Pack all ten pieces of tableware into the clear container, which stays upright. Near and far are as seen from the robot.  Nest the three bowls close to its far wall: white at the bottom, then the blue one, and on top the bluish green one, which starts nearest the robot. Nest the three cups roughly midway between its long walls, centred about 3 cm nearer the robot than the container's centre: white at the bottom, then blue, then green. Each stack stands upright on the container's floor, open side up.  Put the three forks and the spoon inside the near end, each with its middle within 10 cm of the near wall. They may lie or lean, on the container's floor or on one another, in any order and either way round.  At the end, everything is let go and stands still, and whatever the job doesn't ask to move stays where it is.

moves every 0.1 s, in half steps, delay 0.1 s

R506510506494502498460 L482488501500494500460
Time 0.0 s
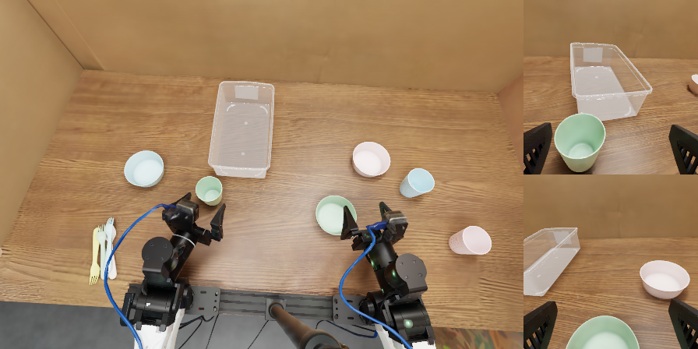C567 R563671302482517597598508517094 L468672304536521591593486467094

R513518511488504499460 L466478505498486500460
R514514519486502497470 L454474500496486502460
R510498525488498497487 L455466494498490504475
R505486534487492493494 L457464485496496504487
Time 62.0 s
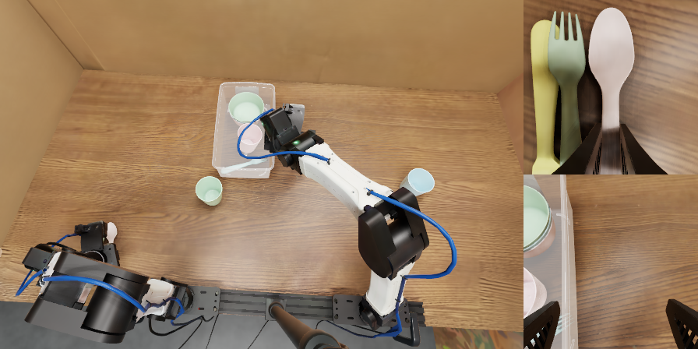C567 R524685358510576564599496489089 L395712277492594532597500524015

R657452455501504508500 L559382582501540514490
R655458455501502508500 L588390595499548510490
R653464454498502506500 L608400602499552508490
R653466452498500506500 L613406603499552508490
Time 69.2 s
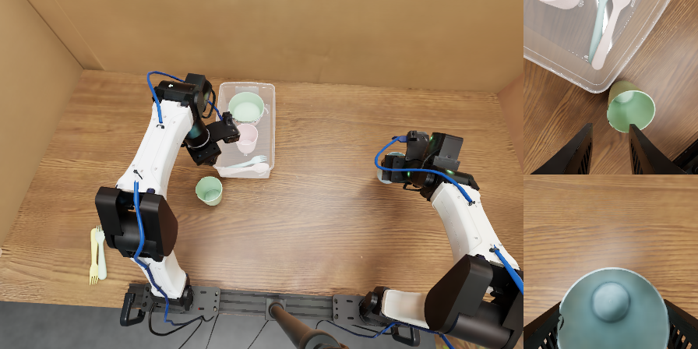C567 R592684337501583555600500500075 L464673330510599497556491417029

R359430549510492503490 L376492408515436491500
R360432551510492503490 L374502406517434493500
R357440550508490503490 L376510408517434493500
R356444550508490503490 L378516409518434495500
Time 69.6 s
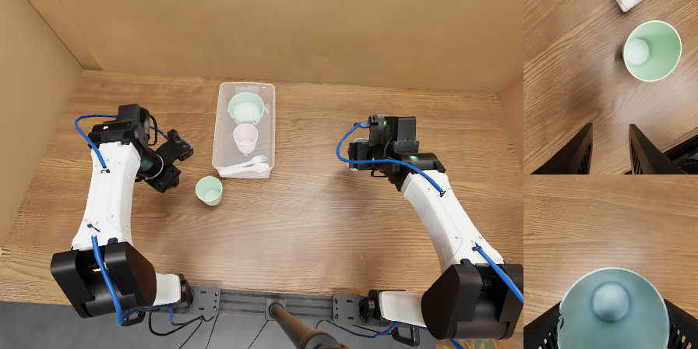C567 R566677343494582556599500512075 L440675314512599508583494444029

R354442550510488505490 L380522409518436497500
R354440550510488505490 L380526409518440499500
R351440548510488505490 L383528411518446501500
R349442548510488505490 L385532413516452501500
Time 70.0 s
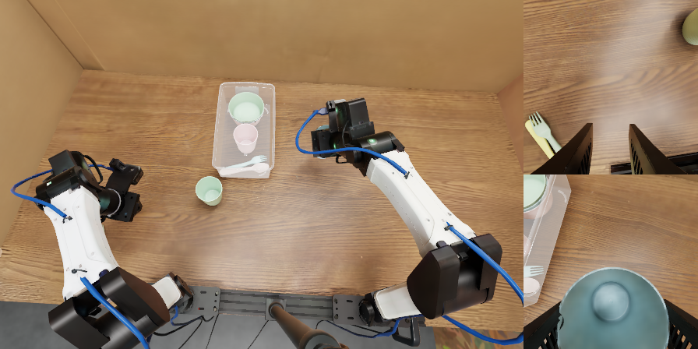C567 R541672350486581556597500524075 L417680299507598519599496483029

R349444548511488507490 L387538415514458499500
R355448546509488507490 L387540419514466501500
R359452543509490507490 L391546422514472501500
R371458538508492505490 L405542435512482503500
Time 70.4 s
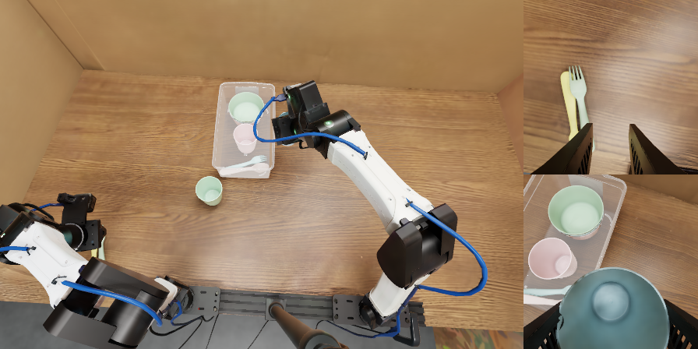C567 R516668358479580556594500535075 L395687284498596526599498515029

R378462536506494506490 L414536451513490507500
R398478526504496504490 L450534476511500507500
R409488521502498504490 L479532494508506505500
R431504514 L502520504506508504500
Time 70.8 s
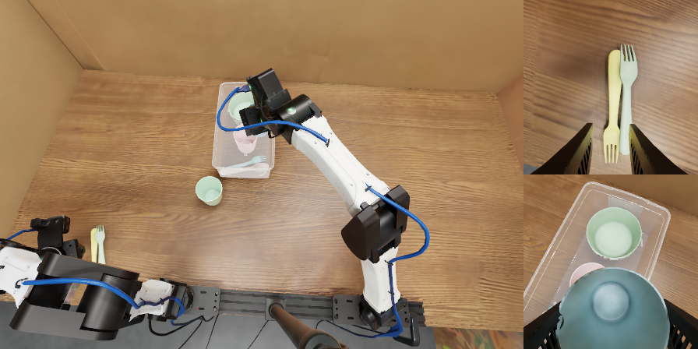C567 R496667363475580554591500541075 L381695275492595529597501525029

R443510513504500504490 L510512501506506500500
R469506509504502504490 L506498504504506502500
R483494511506504506490 L500492504504504504500
R489480511509504507490 L500492504504504504500
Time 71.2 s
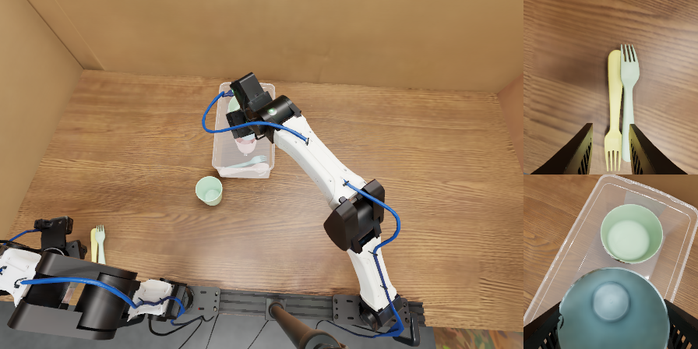C567 R489673364475581553590500543075 L381697276492595530597501523029

R492480505506504506490 L500492504504504502500
R496486498502504504490 L500492504504504502500
R498488498 L500492504504504504500
R498488498 L500492504504504504500
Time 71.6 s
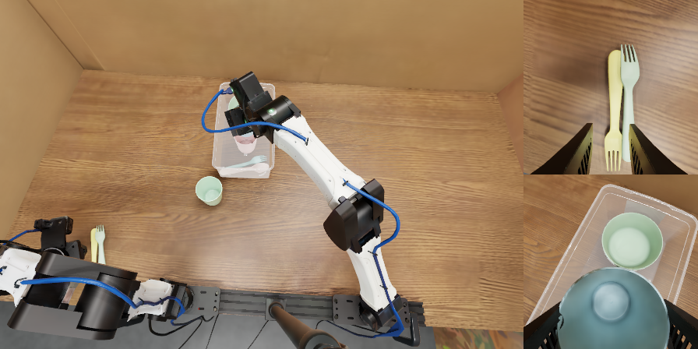C567 R488672365474579555590501543075 L381697276492595530597501523029

R498488498 L500492504504504502500
R498488498 L500492504
R498488498 L500492502
R498488496 L500494500
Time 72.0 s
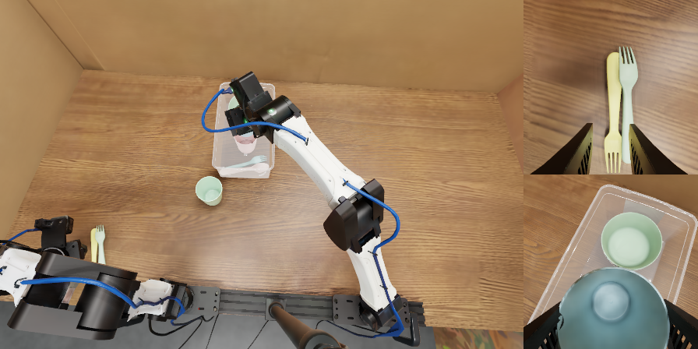C567 R488672366474579555591501541075 L381697276492595532598501521029

R498488496 L500494500
R498490496 L500494498
R498490498 L500494498
R500490498 L498494498
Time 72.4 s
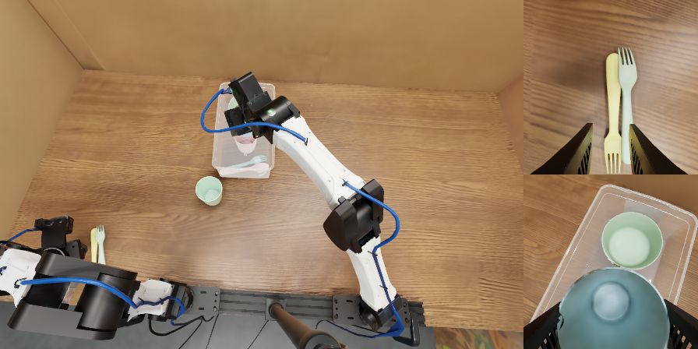C567 R488672365474579555591501541075 L381697276493594532598501521029

R500490500 L498496500
R500490500
R500490500
R500490500
R500490500
R500490500
R500492500
R500492500
R500492500
R500492500
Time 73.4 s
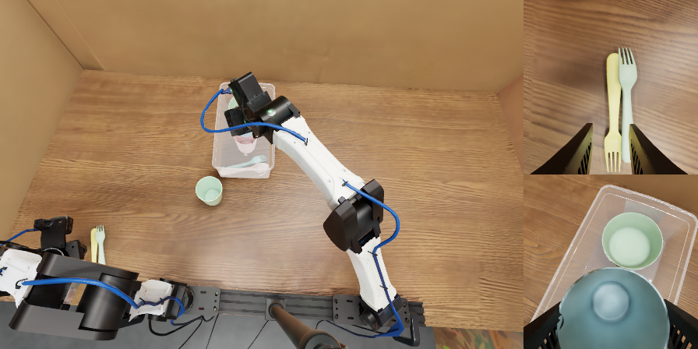C567 R488671365474579555591501541075 L381696276492594532598501521029

R500496500
hold
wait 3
R500538500496500496490 L510530497500500496500
R502578500491500493490 L520560494497498492500
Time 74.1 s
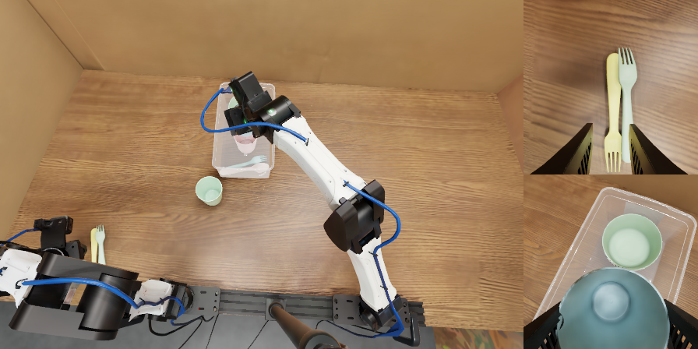C567 R488671365474579556591502541075 L381696276492594532598501521029

R502596500489500491490 L524576494497498490500
R502600498487500491490 L529584492497498486500
R498594502489500493490 L523578492497500488500
R498602502489500491490 L522572494497500490500
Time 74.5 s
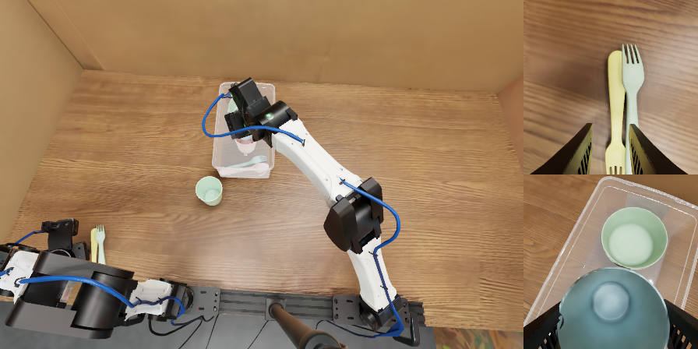C567 R487676366474579555591501541075 L381704276490594533598503521029

R500608500487500491490 L520564494497498490500
R502614498485500489490 L519560492497498490500
R502614498485500489490 L519552492497498490500
R502610498485500489490 L519546492497500490500
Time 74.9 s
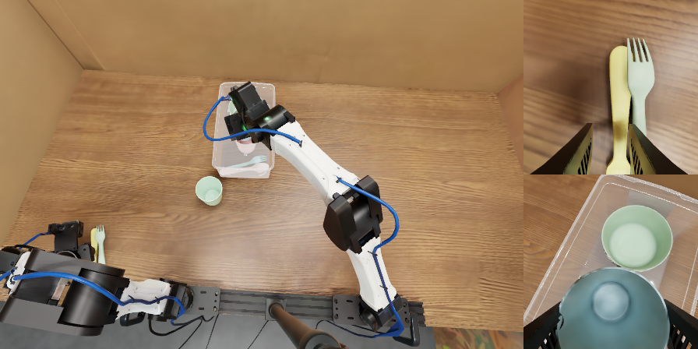C567 R487680367474579556591501541075 L380709276489594533598504522029

R504600496485500489490 L519538492497500490500
R504592496487500491490 L519536492497500490500
R504586496487500491490 L521532492497498490500
R504582496487500491490 L521532492497498490500
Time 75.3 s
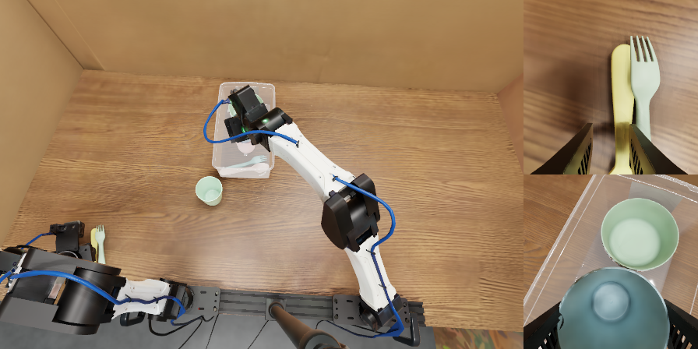C567 R486684367474579555591501541075 L380711277488594533598504522029

R504580496487500491490 L523530492497498490500
R504578496487500491490 L521528492497500490500
R504576496489500491490 L521526492497500490500
R504574496489500491490 L521526492495500490500
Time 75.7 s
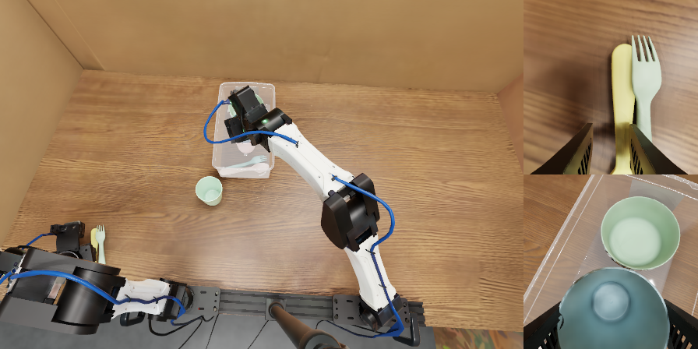C567 R486685367475580555591501541075 L380711277488593534597504522029

R504564496489500493490 L519526492495500490471
R504544496494500494490 L521526492495500490471
R502518498498500498515 L515524491493500493491
R500500500500500500515 L513524487492498495500
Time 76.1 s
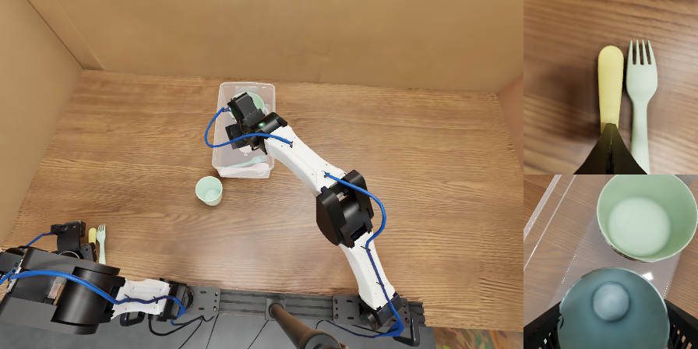C567 R487694367478583551591500541076 L380711278490593536598502522000

R494450504504500506513 L513524487492498495500
R489400511511500509500 L513524487492498495500
R496380498509500507500 L506486504494504502500
R503374484507500507500 L497448518495510510500
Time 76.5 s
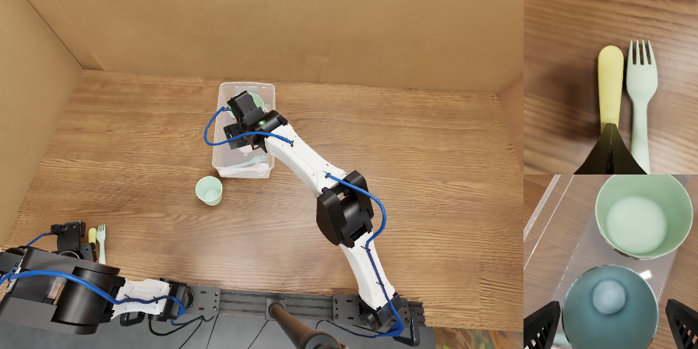C567 R488690366478584550591499541089 L380711278490593536598502522000

R518406450502502502500 L527418534495518512500
R525410432506504504500 L545392555497526514500
R537410415511510507500 L573382580499538518500
R545418410513516509500 L598390596499544516500
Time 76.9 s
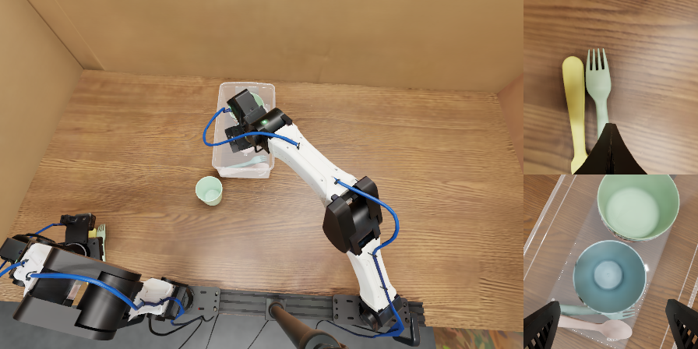C567 R491684357481586547591498541089 L391703282496595532599501510000

R558432399513524509500 L619402603497550512500
R566442392515528509500 L625408602497552512500
R575448382517534511500 L627414602495554512500
R580448377519540513500 L629416602497554512500
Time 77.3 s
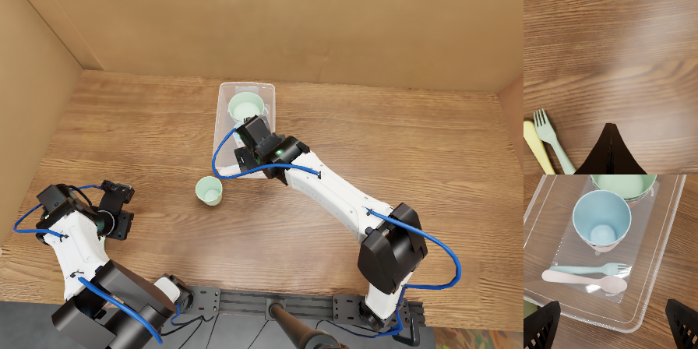C567 R499680339484584552594497534089 L414691297506596527597501475000

R589452383519544511500 L631424604495552512500
R592456392519546511500 L633434604493552513500
R578464424515540509500 L635444604493552513500
R564472449513534507500 L637442603497554514500
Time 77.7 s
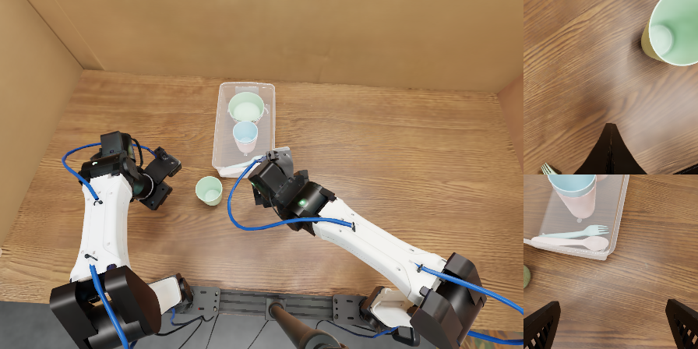C567 R512676317492581558598497518089 L439681313511598517581501441000

R538476479511524507500 L635440604501552514500
R525480492508516505500 L635442604505552514500
R514478499506510506500 L630454598505546512500
R512478499506508506500 L626460590505544512500
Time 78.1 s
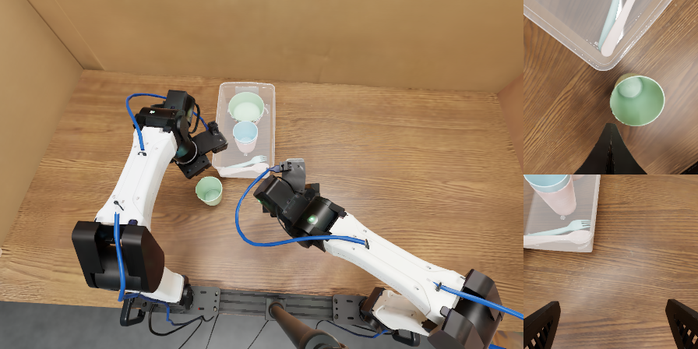C567 R517675313497579561600497508089 L463675329510599509557502418000

R510480499506506504500 L614478575503540512500
R510480499506506504500 L606490566503536510500
R508482499504504504500 L587512553503532510500
R506490500 L572528548505528508500
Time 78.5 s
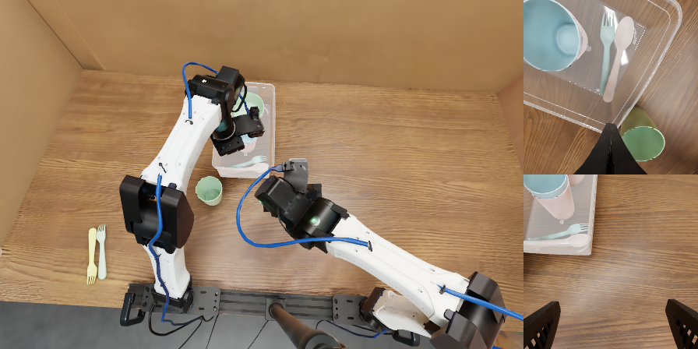C567 R517674313498578563600499505089 L482674341506600505539502408000

R502496502 L543528535506520506500
R502502504 L524520522508512501500
R500502504 L513500517510508499500
R500502502 L506496506506506502500
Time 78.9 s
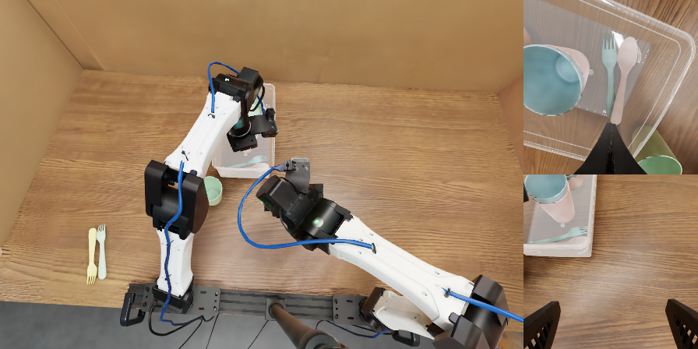C567 R518672313497577563600500505089 L488680346505600505531503405000

R500502504 L504494500502506502500
R500502504 L506494500
L506494500
L506494500
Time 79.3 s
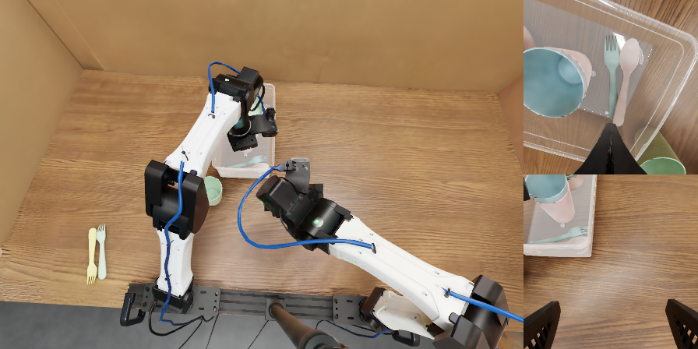C567 R518672313497577563600500505089 L488680346505600505530504405000

L506494500
L506494500
L504494500
L502494500
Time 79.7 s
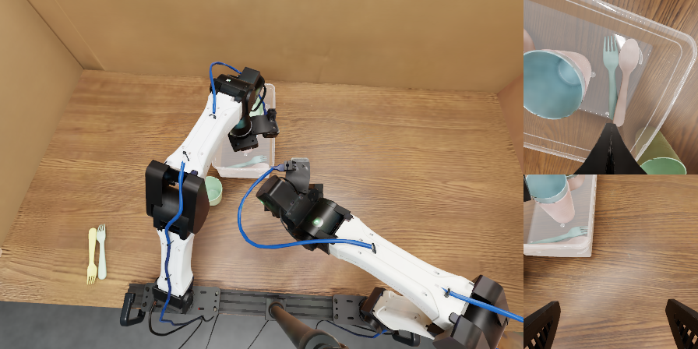C567 R518672313497577563600500505089 L489680346504600506528504404000

L500494502
L500494502
L502494502
L502494502
L502494502
L502496502
L500496502
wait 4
L481498489500496500529
L462496477498492500529
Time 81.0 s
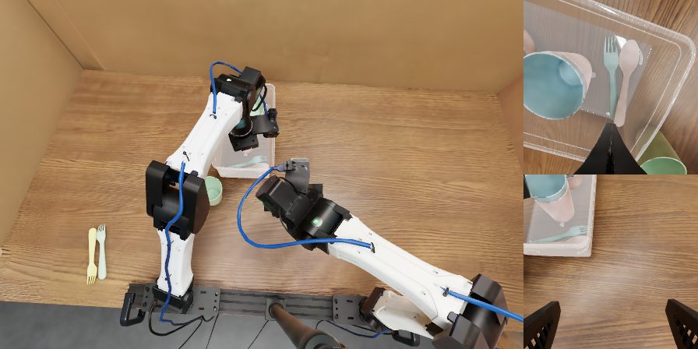C567 R518673313497577563600499505089 L489680346504600506528505404006

L438498457498486500518
L420494450500480498500
L395494440502470496500
L382498431504464494500
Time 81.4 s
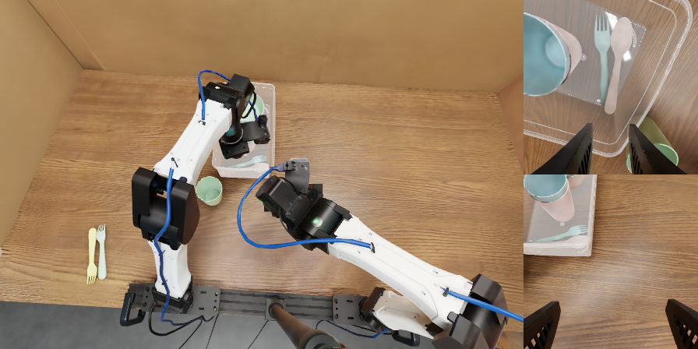C567 R518673313497578563600499505089 L481681340504600505533503406029

L369504418503454492500
L364506411505446488500
L362508407505438486500
L364510405507434485500
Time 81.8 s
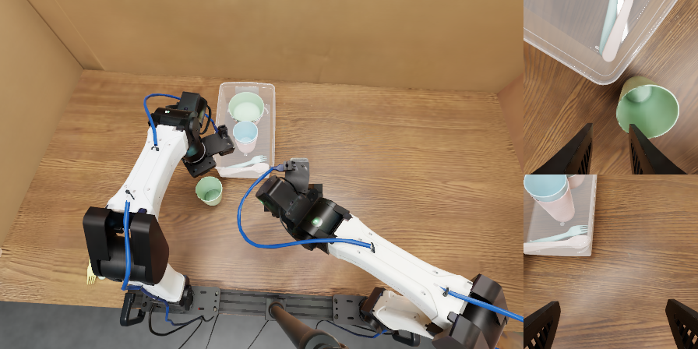C567 R518673313497578563600499505089 L459680328504599510555506417029

L366512402507430485500
L368514400509428483500
L370516402509426483500
L374518402511428485500
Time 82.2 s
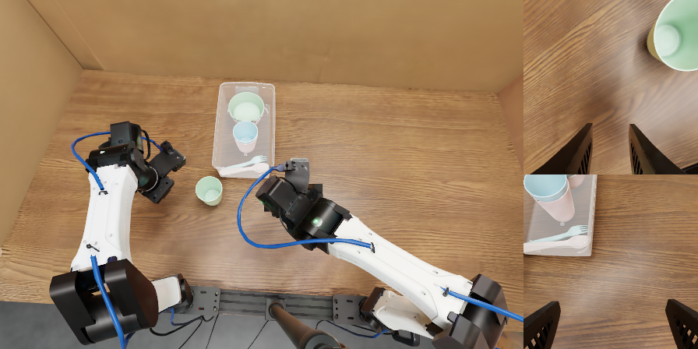C567 R518673313497578563600499505089 L433681312504598517584506446029

L378522403511434485500
L380524403513438487500
L382530405513446487500
L386536407511450485500
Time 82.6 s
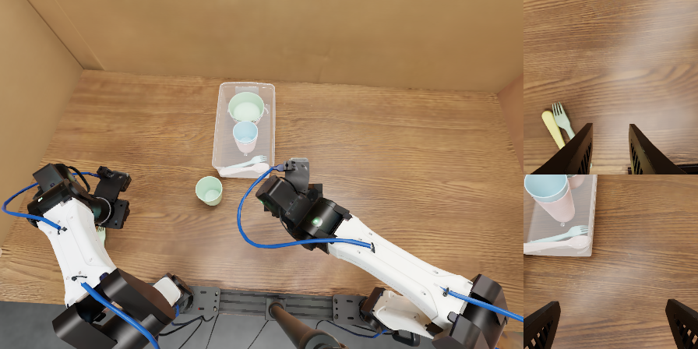C567 R518673313497577563600499505089 L409682296498597524599505487029

L387542415513460487500
L385542423513466491500
L399542442516476499500
L412546457516484503500
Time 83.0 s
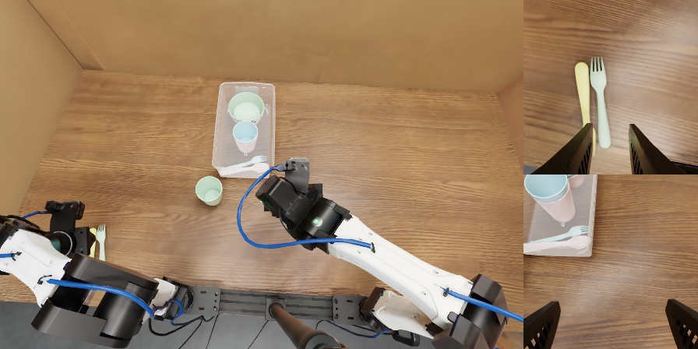C567 R518673313497577563600500505089 L388688280495596527599501516029

L452548478512494501500
L481544493510498499500
L502530502508502499500
L516528499506500494500
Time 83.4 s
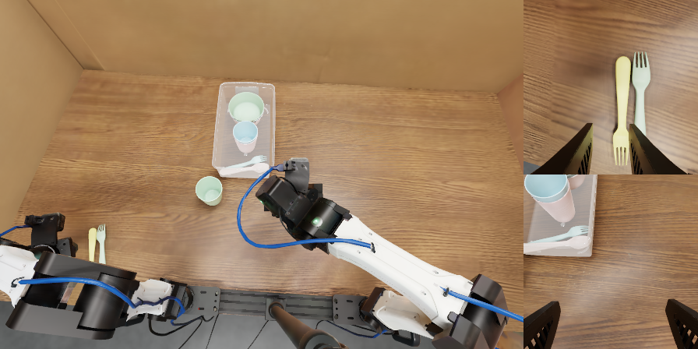C567 R518673313497577563600500505089 L377693277488595530598505521029

L520524496503500492500
L516522497503498492500
L516522497503498492500
L516522497503498492500
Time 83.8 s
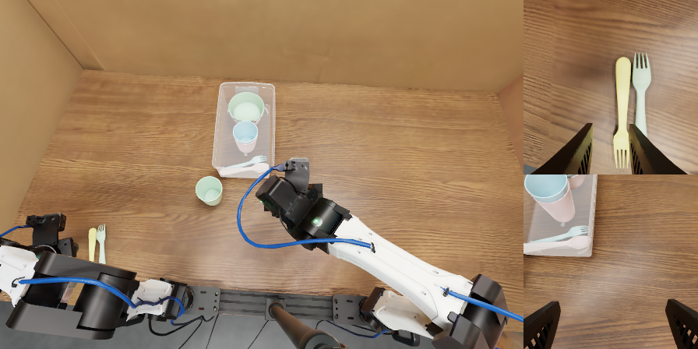C567 R518673313497577563600500505089 L377694277488594531598505520029

L514518497503498492500
L508512497504500496500
L504506500
hold
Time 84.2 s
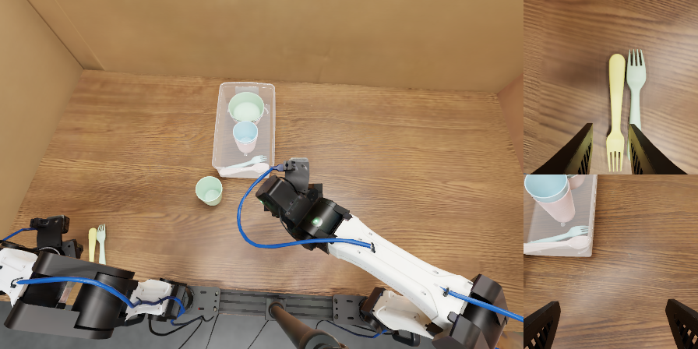C567 R518673313497577563600500505089 L379696276491594532598502521029

hold
hold
hold
L508528497498500496500
L518556495497500492500
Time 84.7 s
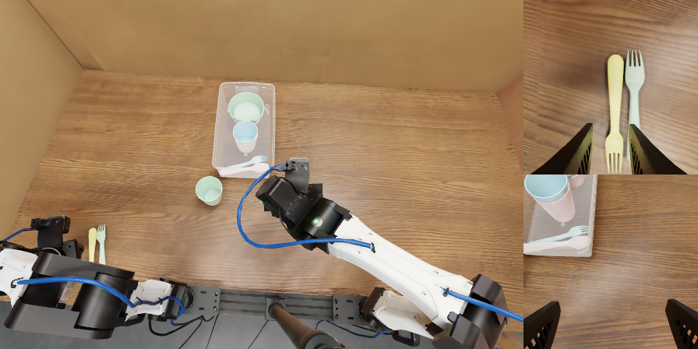C567 R518673313497577563600500505089 L379697276491594533598502521029

L520566494497498492500
L514562495498500494500
L502548496
L500544496
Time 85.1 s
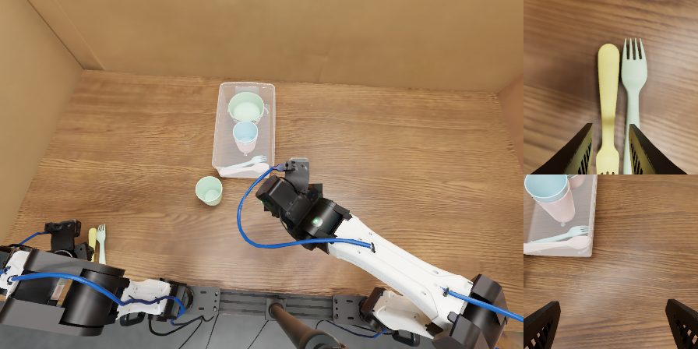C567 R518673313497577563600500505089 L381707276494594533598500521029

L500538498498498500500
L500532498500498502500
L498522498
L498516498
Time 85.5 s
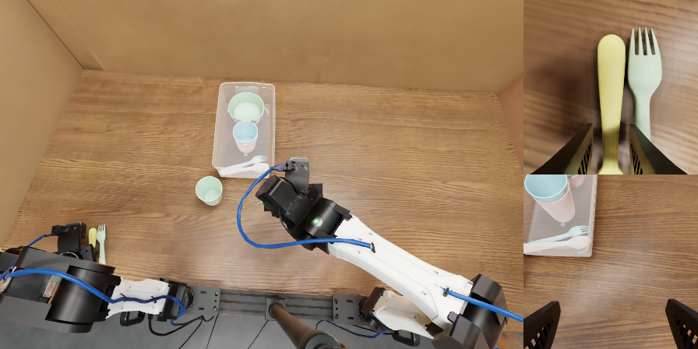C567 R518673313497577563600500505089 L381713276492594533598501521029

L498510500
L498508500498500500500
L500508498
L500508498
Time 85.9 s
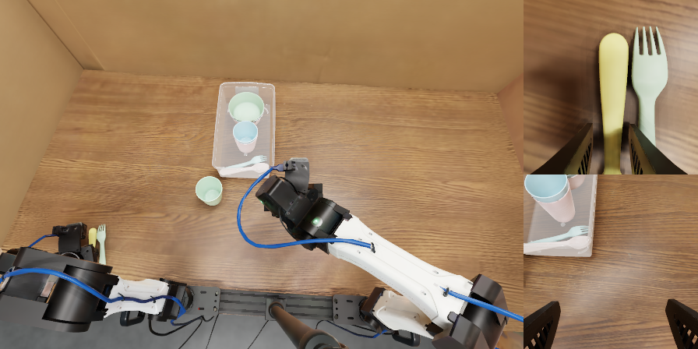C567 R518673313497577563600500505089 L380714276492594533598501521029

L502508498
L502508498
L500508498
L502508498
L500508498498500500471
L500508498498500500471
L502506496496500500487
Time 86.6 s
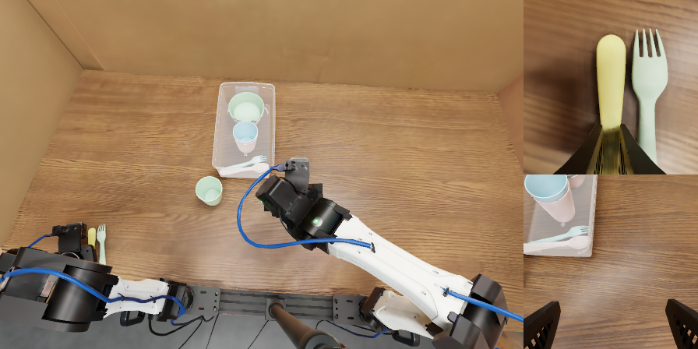C567 R518673313497577563600500505089 L380714277492594534598501521014

L502508496496500498487
L502506496496500498487
L502506496
L499472512496506506490
L494436529499510514490
L532418544497520514490
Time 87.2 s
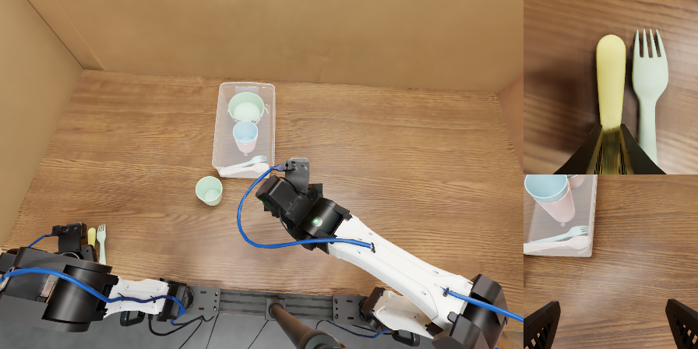C567 R518673313497577563600500505089 L380714277492594534598501521014

L559402559497526514490
L593402579497536512490
L619412589495542508490
L632416596495548510490
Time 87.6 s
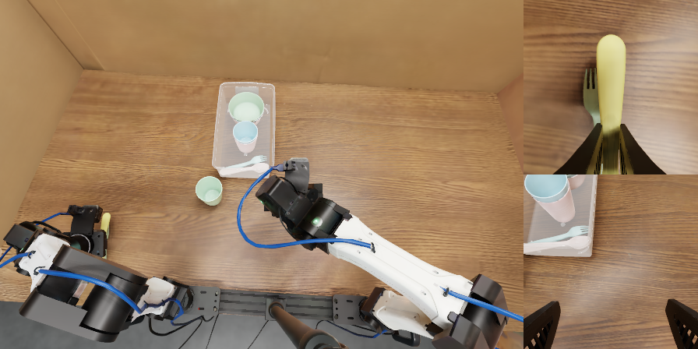C567 R518673313497577563600500505089 L394702287498595532600502500014

L632414598495548512490
L630414598495550512490
L626410600497550514490
L629416602497550514490
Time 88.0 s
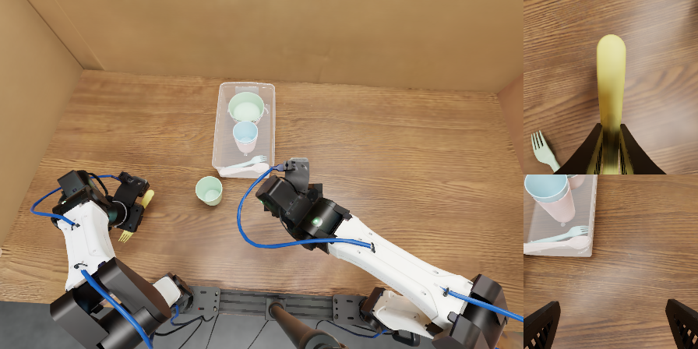C567 R518673313497577563600500505089 L421692302508597525593501464014

L632426600495552514490
L633434602493552515490
L634436600495552514490
L632434600501550516490
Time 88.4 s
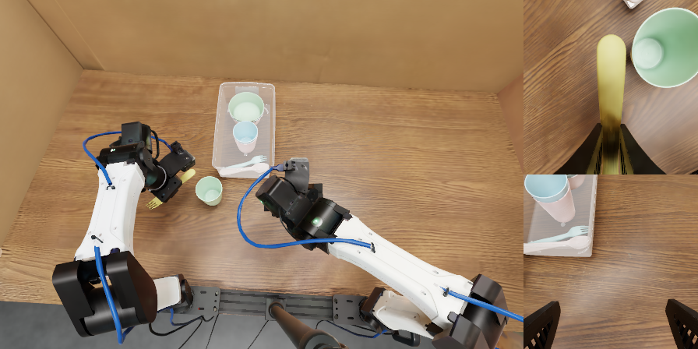C567 R518673313497577563600500505089 L445683318512598514574501432014

L632434598505548516490
L626444592505544514490
L621450589507542513490
L610468573505536512490
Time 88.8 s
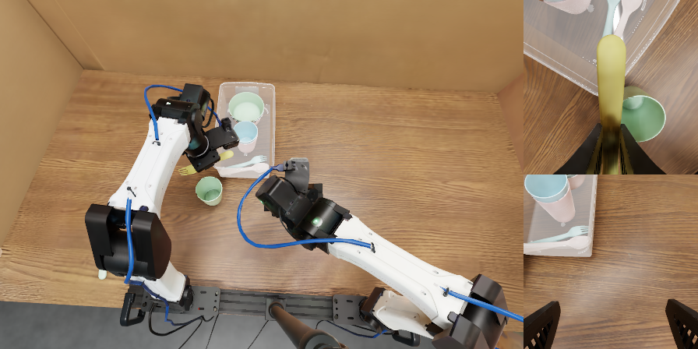C567 R518673313497577563600500505089 L469676333509599508550502413014

L601482562503534512490
L582504550503530510490
L570522545505526510490
L541522531506518506490
